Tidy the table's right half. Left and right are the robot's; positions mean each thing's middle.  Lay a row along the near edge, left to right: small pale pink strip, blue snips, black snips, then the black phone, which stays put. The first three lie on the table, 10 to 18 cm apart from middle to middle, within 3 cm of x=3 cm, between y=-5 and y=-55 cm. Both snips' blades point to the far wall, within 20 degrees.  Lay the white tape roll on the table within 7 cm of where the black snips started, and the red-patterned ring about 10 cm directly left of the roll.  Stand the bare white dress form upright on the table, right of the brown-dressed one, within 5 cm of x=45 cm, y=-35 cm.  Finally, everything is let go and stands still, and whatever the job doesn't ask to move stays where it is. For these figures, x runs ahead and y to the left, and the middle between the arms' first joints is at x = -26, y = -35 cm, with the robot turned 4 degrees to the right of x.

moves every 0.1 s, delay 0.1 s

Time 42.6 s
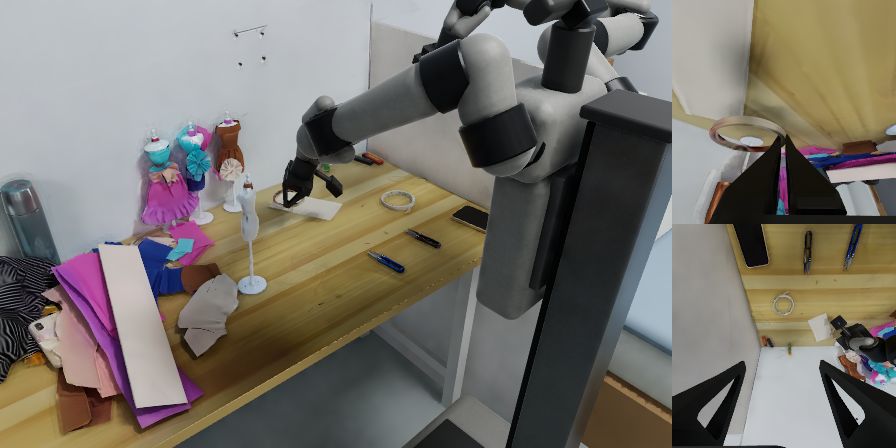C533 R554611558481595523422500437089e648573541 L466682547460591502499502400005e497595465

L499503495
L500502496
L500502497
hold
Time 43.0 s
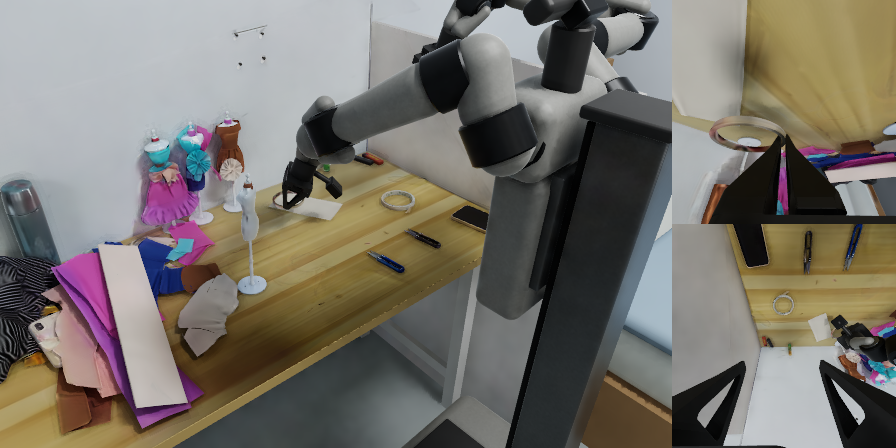C533 R554611558481595523422500437089e648573541 L466682546460591501500500400005e497595464

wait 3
L513501500
L526501501
L548502504
L561501507
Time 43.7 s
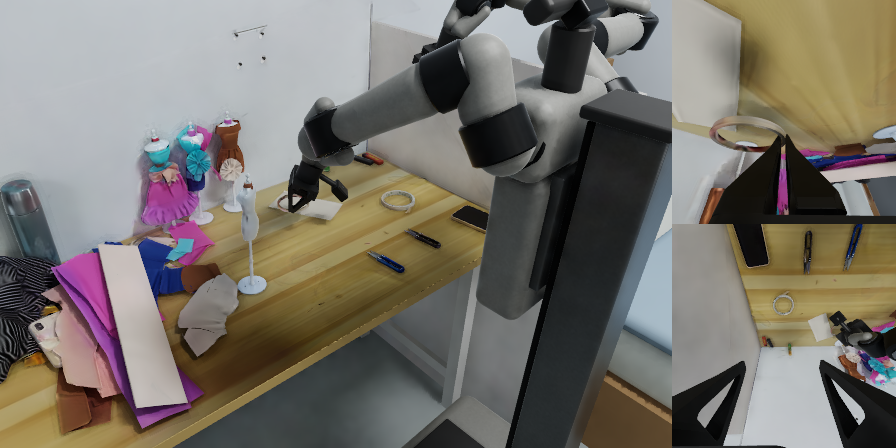C533 R554611558481595523422500437089e648573541 L472683544459591499502499400005e497596464

L571502508
L572502508
L571504507
L571506507
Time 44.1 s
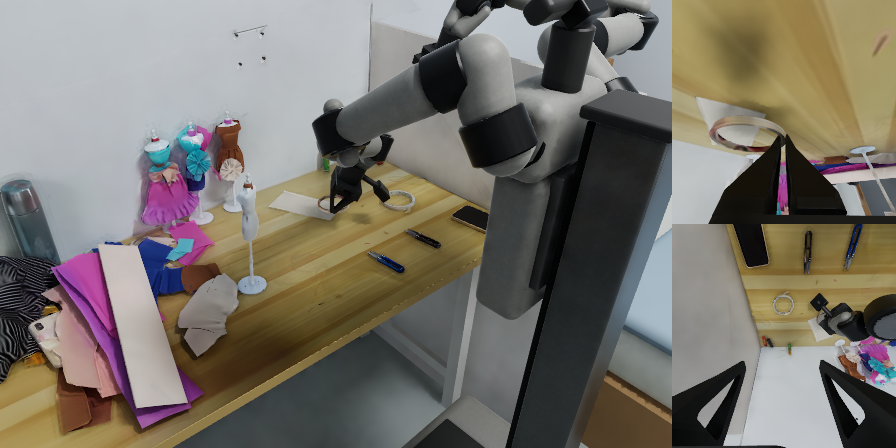C533 R554611558481595523422500437089e648573541 L498685545459591498502499400005e501598468

L558512507
L545518506
L522519503
L507516501
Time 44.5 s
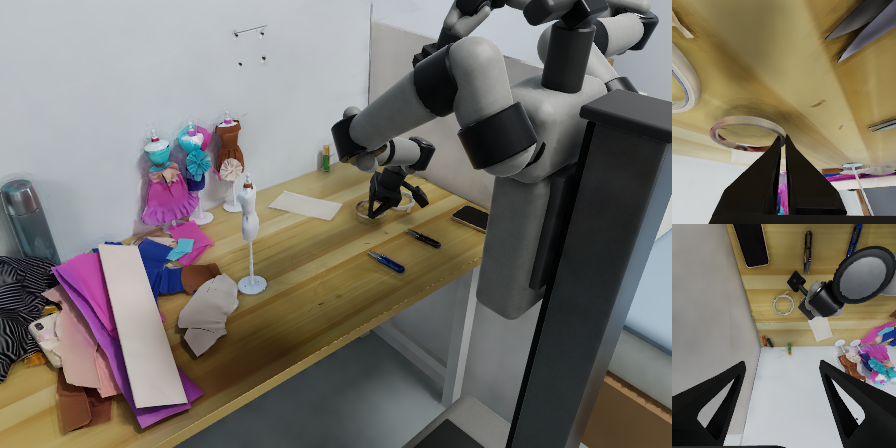C533 R554611558481595523422500437089e648573541 L520691546460592500500500400005e508604474

L500507503
L500501504
L502498506
L502498505
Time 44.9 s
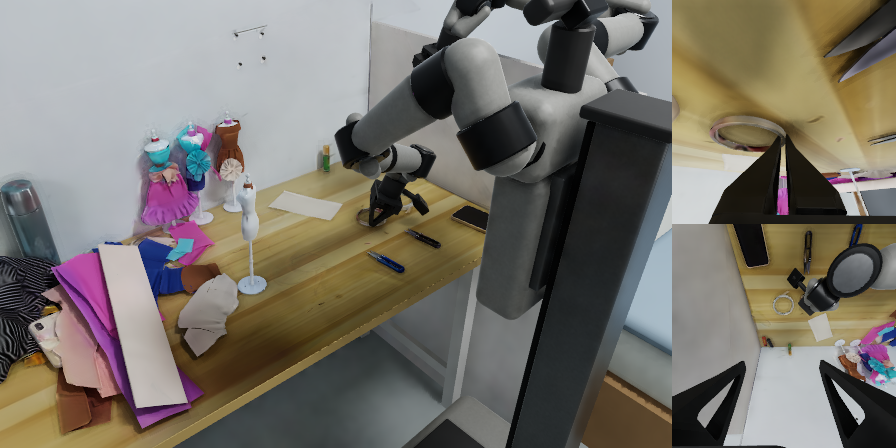C533 R554611558481595523422500437089e648573541 L520695545460592498502498400005e509607475

L501498505
L501498505
L501499503
L500499502
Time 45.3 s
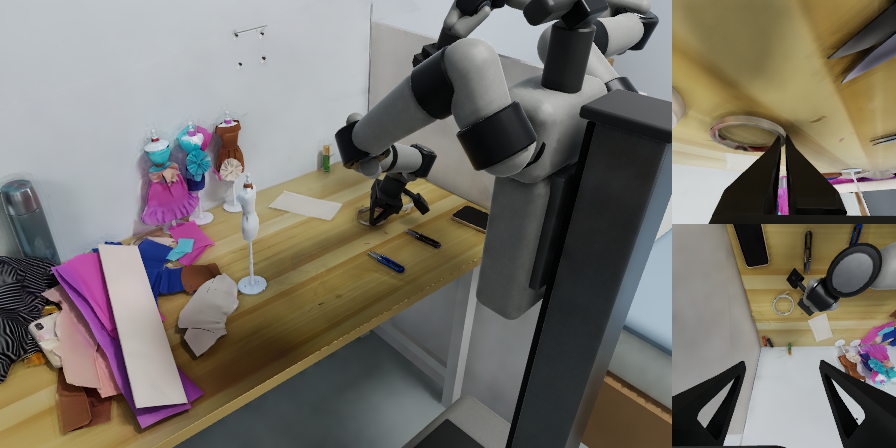C533 R554611558481595523422500437089e648573541 L520694546460592499501499400005e510607475

hold
hold
L500500501500500501523
L500500501500500501523
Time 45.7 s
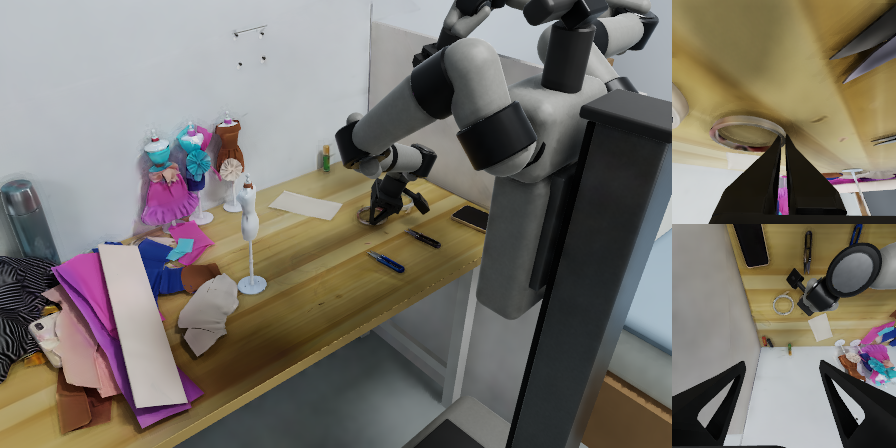C533 R554611558481595523422500437089e648573541 L520694546460591499501500400007e510607475

L501500500500500500517
hold
hold
hold
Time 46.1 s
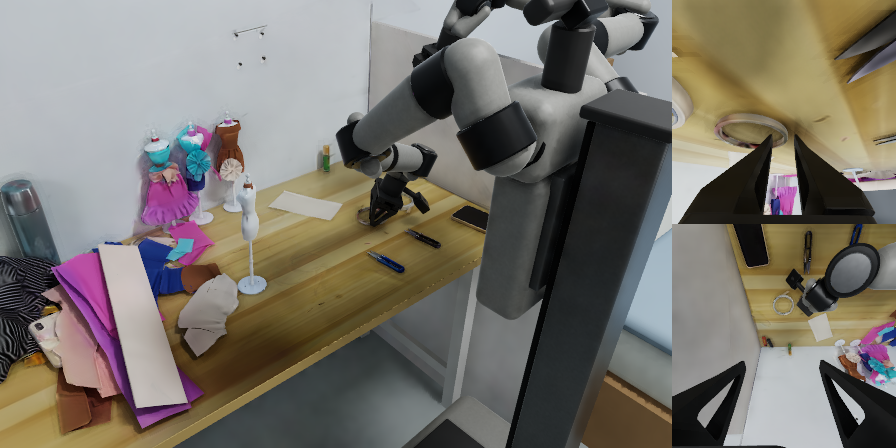C533 R554611558481595523422500437089e648573541 L520694547459591500501500400026e510606475

hold
L500489499
L499479499500502499500
L481471506500508498505
L461471512499513498505
L443480517500514498507
